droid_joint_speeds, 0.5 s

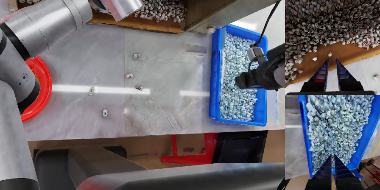R joints -26 -87 38 -111 -67 78 -56, 268 -462 84, 2 -25 -97, 4 -97 25, 11. L joints -60 25 -47 -73 40 74 56, 504 58 49, 38 -10 -92, -31 -95 -2, 26. Camera 155 200 715, 10 -40 -91, -1 -92 40

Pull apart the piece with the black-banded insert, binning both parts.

[0.00, 0.09, 0.08, 0.04, 0.18, 0.01, 0.07, 0.75, -0.11, -0.12, -0.31, -0.37, 0.32, 0.42, 0.60, 0.75]
